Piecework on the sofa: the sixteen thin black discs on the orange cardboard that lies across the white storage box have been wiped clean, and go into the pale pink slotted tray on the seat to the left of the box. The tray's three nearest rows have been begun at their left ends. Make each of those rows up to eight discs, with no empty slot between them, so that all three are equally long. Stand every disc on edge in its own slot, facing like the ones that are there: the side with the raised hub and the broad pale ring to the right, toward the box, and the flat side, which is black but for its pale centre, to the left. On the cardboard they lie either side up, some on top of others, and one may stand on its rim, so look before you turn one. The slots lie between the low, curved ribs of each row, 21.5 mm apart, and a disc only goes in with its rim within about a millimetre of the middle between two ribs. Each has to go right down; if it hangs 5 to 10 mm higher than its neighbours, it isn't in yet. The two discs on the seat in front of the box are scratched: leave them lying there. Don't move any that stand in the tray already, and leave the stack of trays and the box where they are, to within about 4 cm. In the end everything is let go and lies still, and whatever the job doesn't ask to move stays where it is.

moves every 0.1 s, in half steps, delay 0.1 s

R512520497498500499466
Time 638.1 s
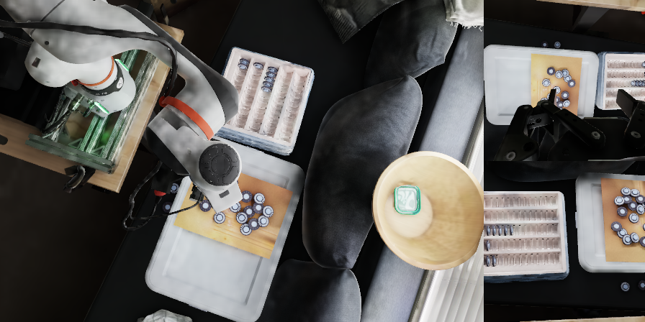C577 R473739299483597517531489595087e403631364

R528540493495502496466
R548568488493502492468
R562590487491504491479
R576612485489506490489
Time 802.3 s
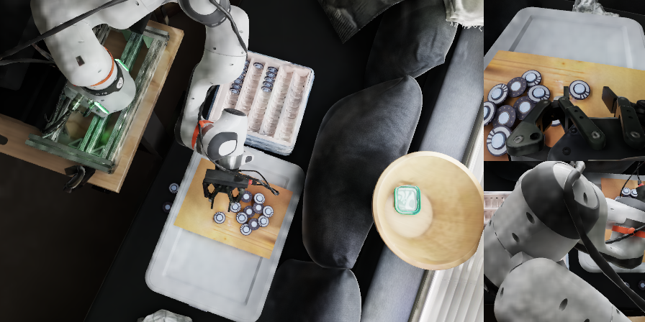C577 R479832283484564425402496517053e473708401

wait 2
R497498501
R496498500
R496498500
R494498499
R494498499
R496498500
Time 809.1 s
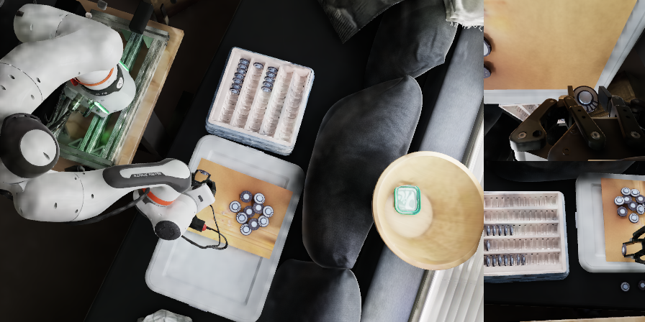C577 R465834315519578559407495537041e382690297

R510520520504486497490
R499508515500484500490
R494502513497484501490
R489498513497484501490
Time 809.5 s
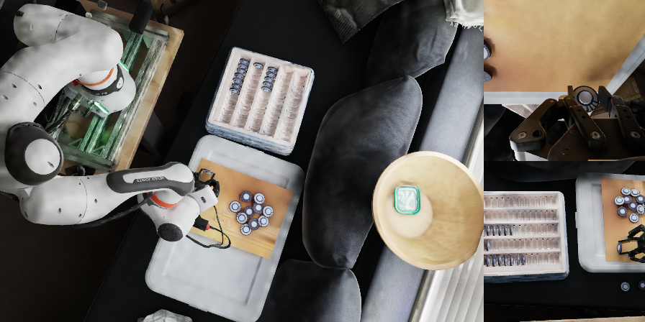C577 R468837316522576561407496538041e382696296

R489498515499484502490
R487498514499484502490
R488498516499484502490
R488498516499484502490
R487498514499486502490
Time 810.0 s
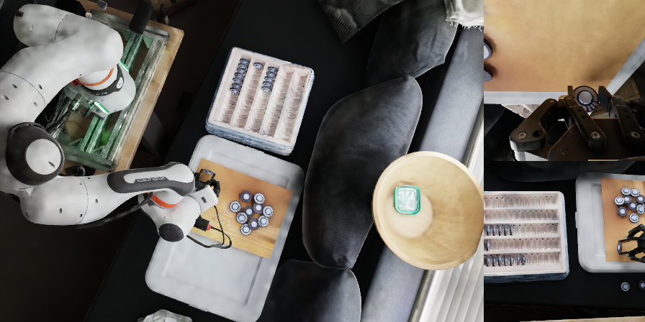C577 R468837316521576562407497535041e383696296

R488496507499488502490
R488496501497492501490
R490496497
R493496497
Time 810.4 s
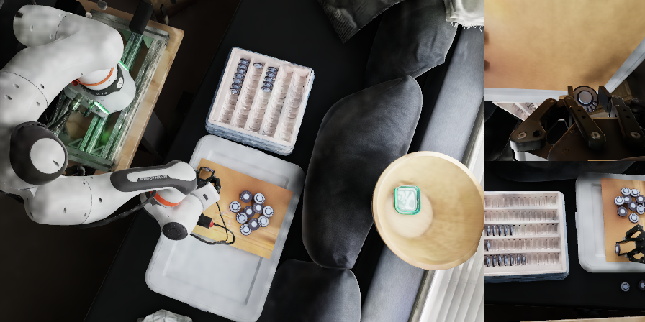C577 R468837317517576562405497531041e384696296

R494498499
R496498503
R499498506
R499498506
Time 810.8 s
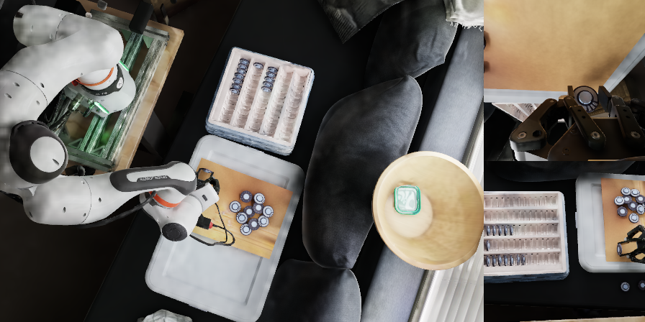C577 R467837317517577562405496530041e385695296

R500500504
hold
hold
hold
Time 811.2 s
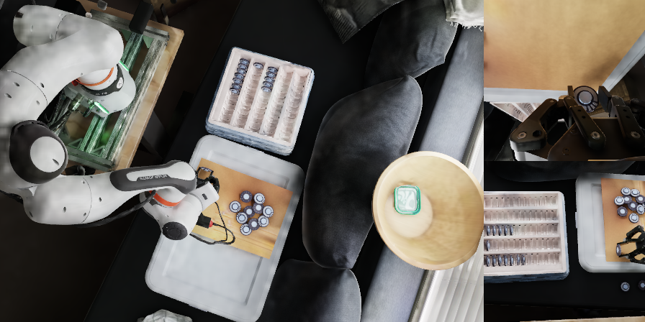C577 R467837318516577562405496530041e385695296

hold
R504504497
R504508497
R504512497
R506516496
R508518497
R511522496
R512520497
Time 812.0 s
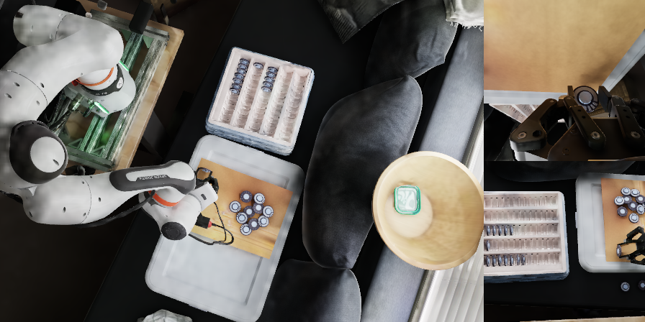C577 R466838317516577562405496530041e384695296

R514518498
R516516499
R516516499
R516516499501502498514
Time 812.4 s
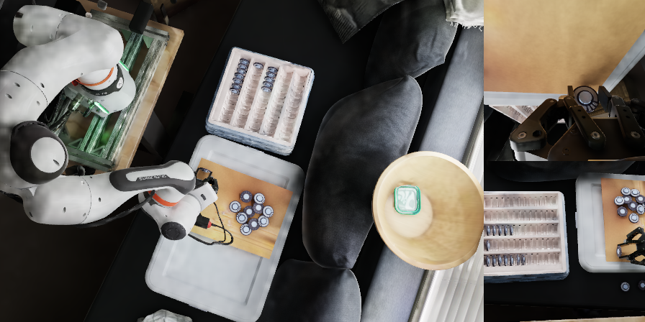C577 R466838317516577562405496530041e385695296

R512512499501502498514
R507508499502500501514
R504506500502500501508
hold
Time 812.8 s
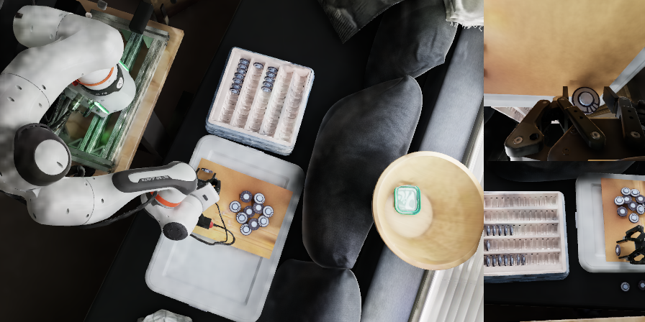C577 R467840317517577562405497531055e385697295

hold
R496496498
R494494499
R496494500
R495494502
R496494500
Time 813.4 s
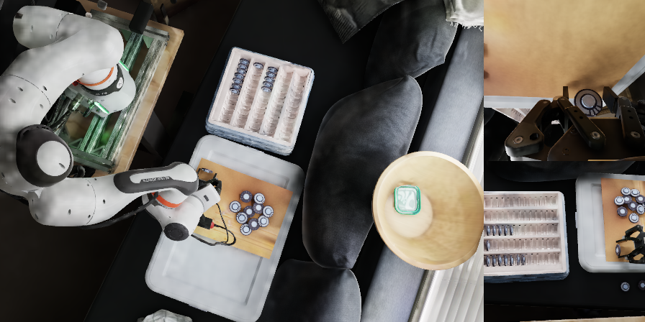C577 R468841317517577562405497531055e386698295

R495476497
R495456496
R495428493
R494402495500504500500
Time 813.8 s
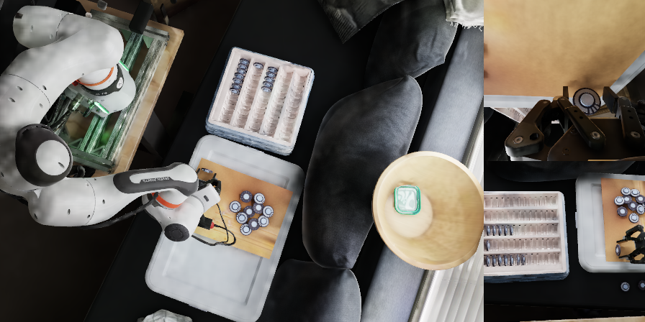C577 R468839316516577562405496530055e385696295

R492398498497514510500
R488404503493522519500
R489430510489536537500
R493452514484548548500
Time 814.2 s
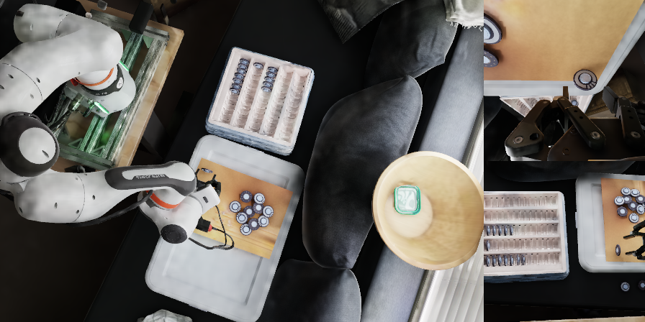C577 R468828314516578560407492535055e384687298

R499474515478562556500
R499488515472568562500
R497492510470572563500
R497490505467574560500
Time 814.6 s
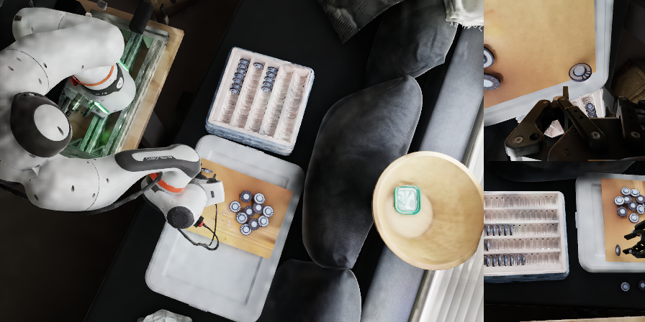C577 R469826316510586550425473561055e396675302

R498486499465576554500
R495484497462576551500
R495484497461578545477
R496482498460580541477
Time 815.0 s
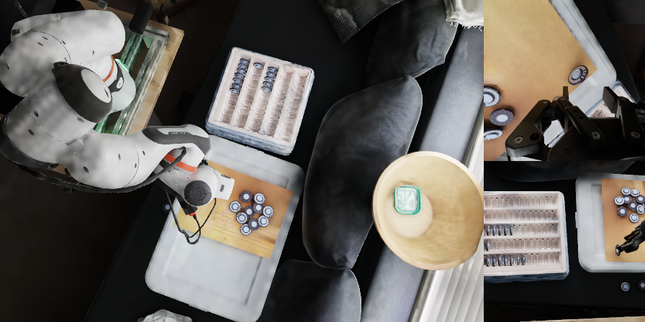C577 R470827317497595532466469589052e418665313

R497482501459582536480
R497482501458582533490
R496488503458578528500
R498492504460572523500
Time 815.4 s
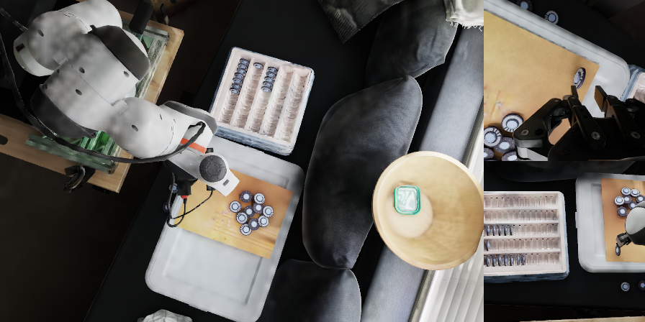C577 R470826317489598517502483598032e434660325

R496502505468556516500
R492514503478544509500
R486526502488526503500
R481536498496514498500
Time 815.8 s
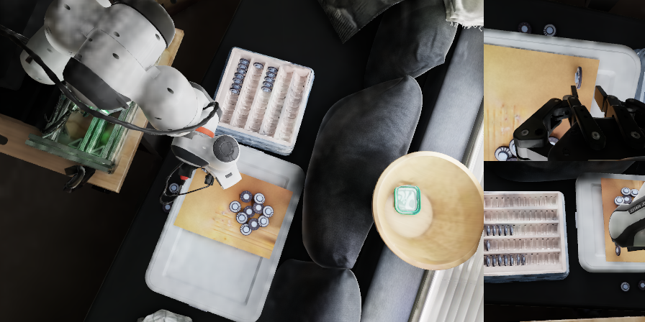C577 R471827318482598505528500596032e445659336

R479542499499508497500
R482542500499508497500
R488536501499506497500
R493528501
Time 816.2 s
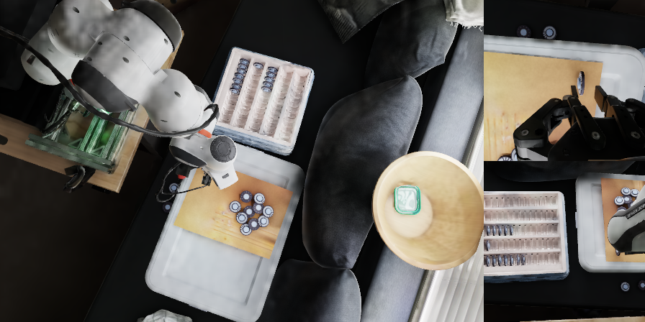C577 R469830318482598505529500596032e447661336

R496520498
R499514497
R500510496
R499510497
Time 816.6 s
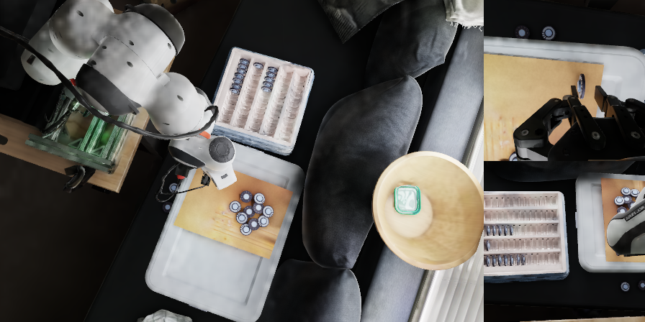C577 R469832318482598505529500596032e448663335

R498510499
R498508499
R500504500
hold
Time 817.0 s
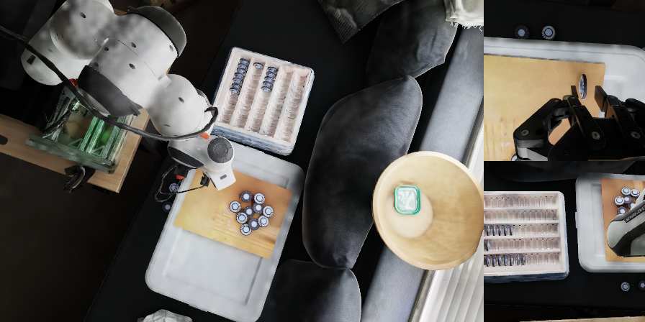C577 R468833318483598505531500595032e449664335

hold
hold
hold
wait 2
R499498502502500501468
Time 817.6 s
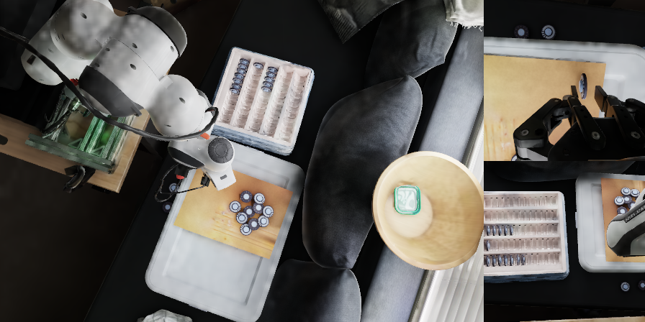C577 R469834318483598505531501595032e449664335

R499498502502500501468
R499498502502500501470
R499498502502500501481
R499498502502500501491
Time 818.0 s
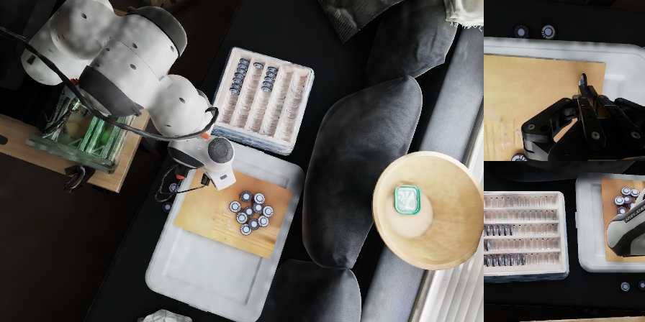C577 R469834318483598505531501595007e449664335

R499498502502500501495
R499498502502500501495
R499498502502500501495
hold
hold
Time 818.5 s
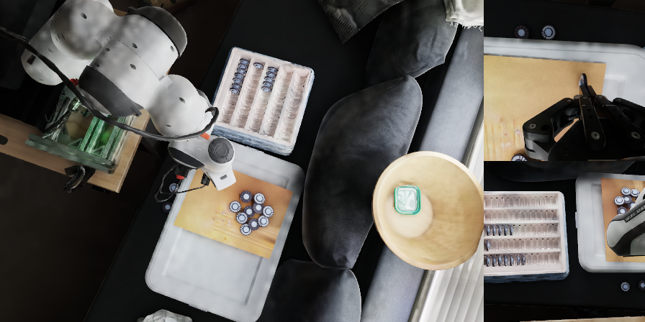C577 R469834318483598505531501595006e449664335

hold
hold
R499482502
R499466502
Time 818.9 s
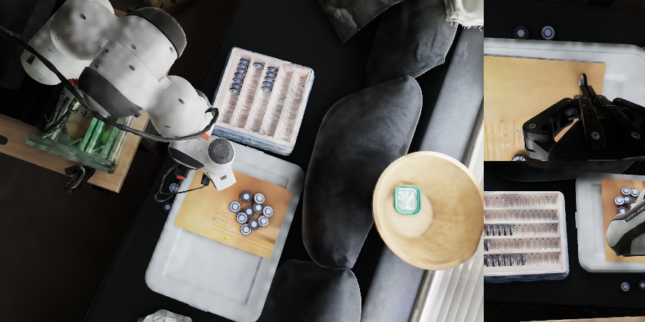C577 R469833318483598506532500595006e448663335

R500440504
R499420511
R504422542498498495495
R508432571497498492495
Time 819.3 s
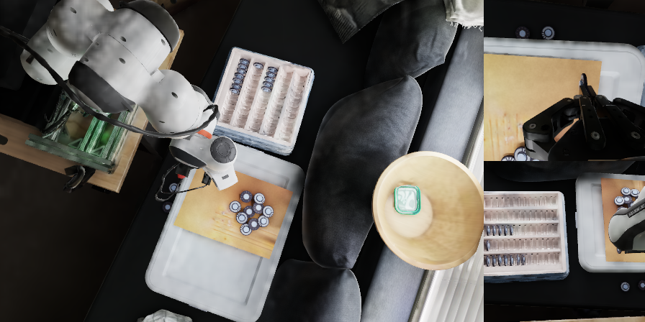C577 R470828318483598506532500595006e446660337

R516466619496498489495
R527496652494500488495
R538522680493502486495
R541536688493502486495
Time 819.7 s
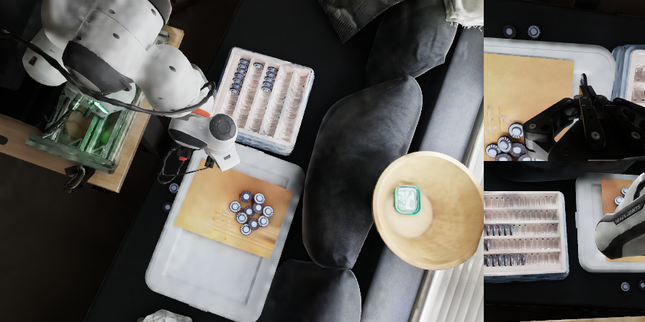C577 R475823337488599505530499596006e447655348

R542546682493504483495
R540552672492504485495
R538556658492504485495
R538558647491504487495
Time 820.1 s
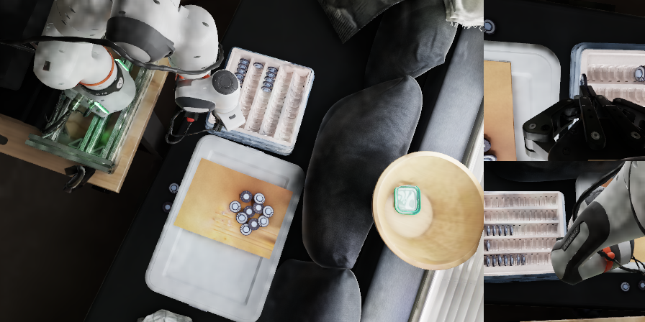C577 R481828367494600503529499596005e457659365

R542558626493502488495
R547560611494502490495
R544562588495504493495
R542564573496504494495
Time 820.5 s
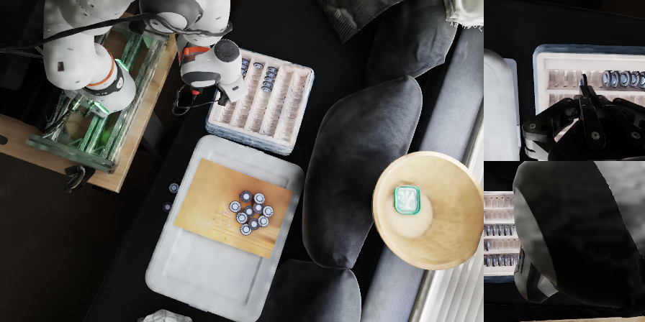C577 R485834386497600501529499596005e462665381

R532566553496504494495
R524566538497504496495
R516560519
R513552506
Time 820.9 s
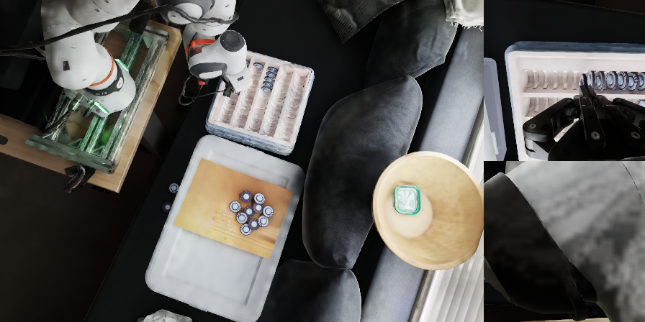C577 R489841395498600501530500596005e466672388

R510538498498502495495
R508528497498502495495
R508518497498502495495
R508514497498502495495
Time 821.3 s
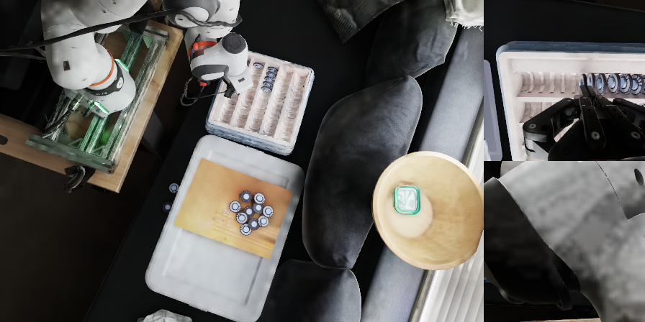C577 R490845396497600501530500595005e468676389

R508510497498502495495
R506510496498502495495
R504510497
R502508496
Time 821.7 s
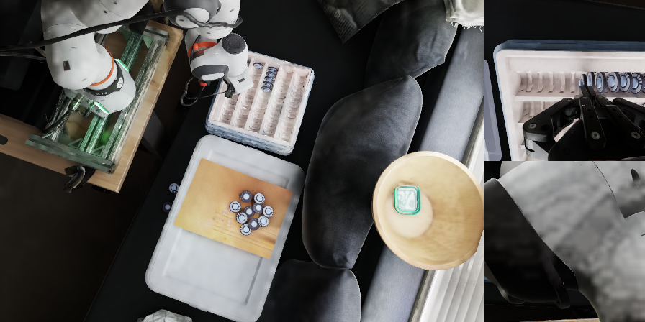C577 R490846396498600501530500595005e468677390

R502506496
R502502496
hold
hold
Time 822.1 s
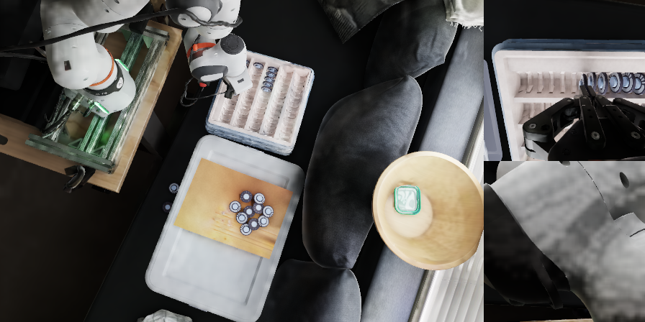C577 R490847396500600500531500595005e469679391

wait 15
R500502500
R501508498
R501508498
R501508498
R501508498
R501508498
R501508498
R501508498
R503508499
R503506499
R504504500
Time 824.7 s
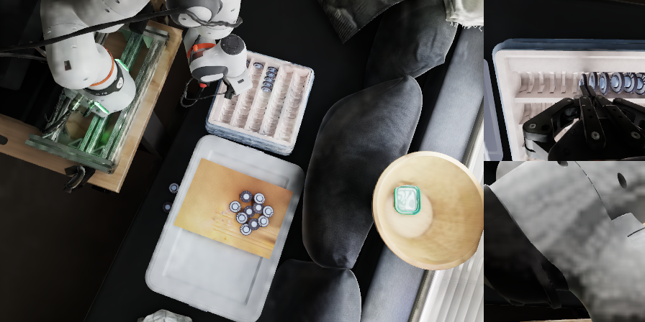C577 R490848395499600500531500595005e469679391

hold
hold
hold
hold
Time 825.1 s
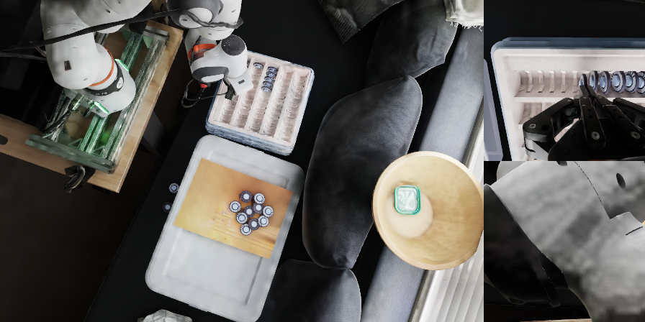C577 R491848395499600500531500595005e469680391

hold
R499504502
R498506504
R498506504
R498506504
R498504504
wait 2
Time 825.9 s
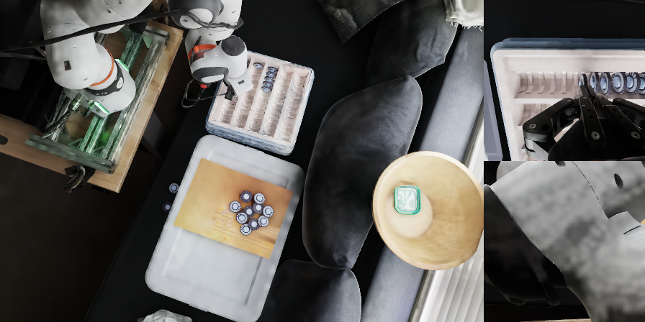C577 R491849395499600500531501595005e470680391

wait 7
R502502501
R502506501
R502508501
R502510501
R500512500
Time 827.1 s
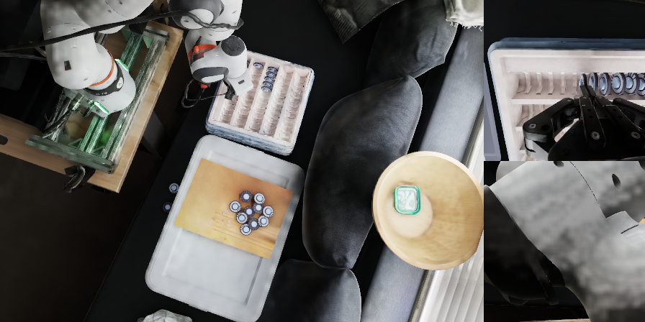C577 R491850395499600500531500595005e470681391

R500512500
R500514500
R502514501499500502495
R502516501
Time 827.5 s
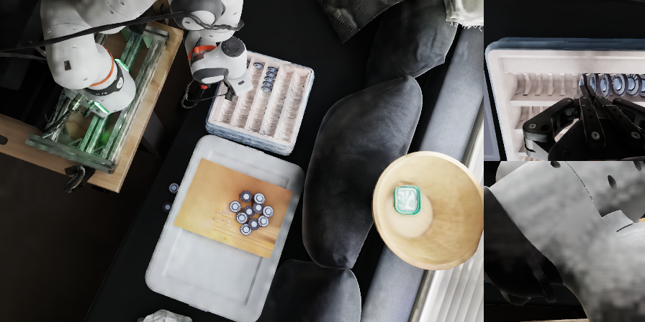C577 R491851395500600500531500595005e470682391

R502522501
R502522501
R502522501
R502522501
R502522501
R502522501
R502522501
R502522501
R502522501
R500512500
R500504500
R500492500
R498482499
R498474499
R498464499500500500495
R498464499
R498466499
R496470498
R495474497
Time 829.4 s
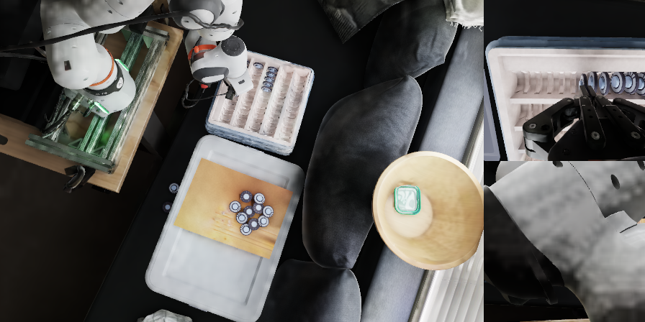C577 R491850396500600500530500595005e470681391

R495476497
R495478497
R495480496
R493486497
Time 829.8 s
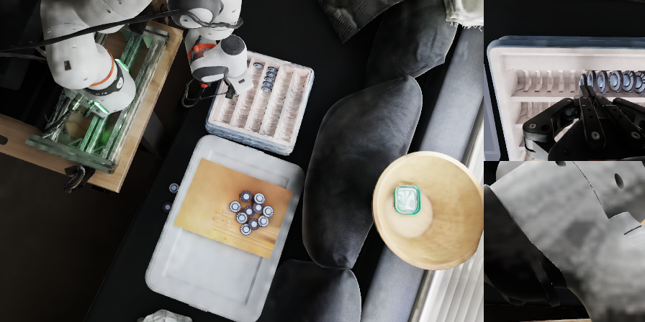C577 R492848396501600500530499595005e469680391

R493492497
R493498497
R497502496
R499504497
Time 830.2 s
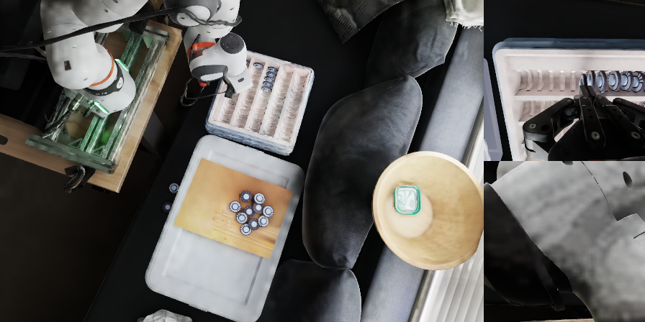C577 R491846396500600500530500595005e468678391

R501506498
R503504499
R504504497
R504504497
R503504499
R503504499
R503504499
R503504499
R503504499
R503504499
R503504499
R502504501
R502504501
R500504500
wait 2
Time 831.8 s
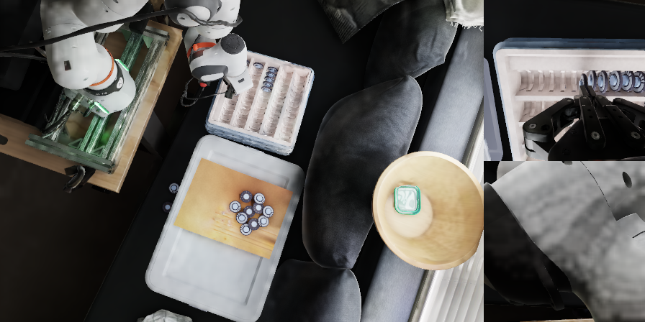C577 R491846395500600500531500595005e469678391

hold
R502506501
R503510499
R503510499
R501508498
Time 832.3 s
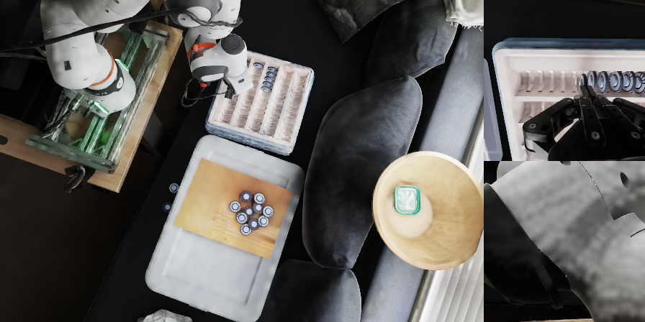C577 R491847395499600500531500595005e469679391

R500504500
hold
hold
hold
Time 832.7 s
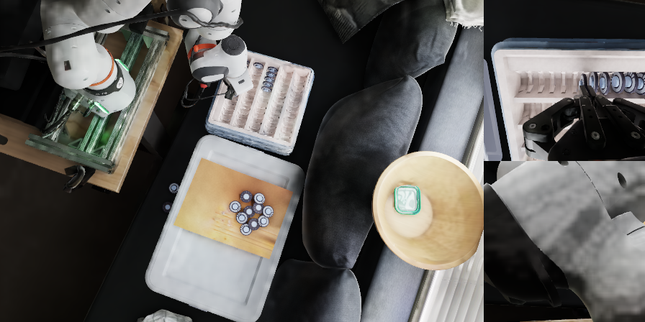C577 R491848395499600500531500595005e469680391

R502502501
R504506502
R502510501
R502512501
R502514501
R502514501
R502514501500500500495
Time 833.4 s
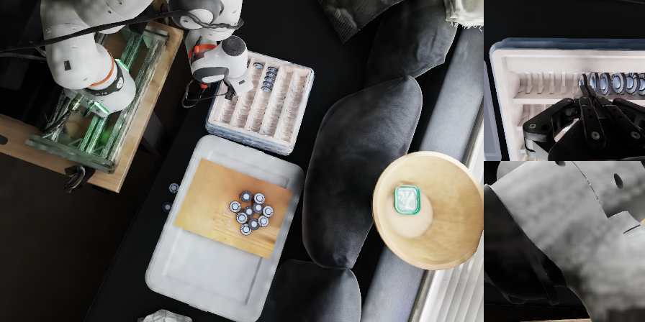C577 R491849395499600500531501595005e470681391

R502514501
R504514502
R504516502
R502518501
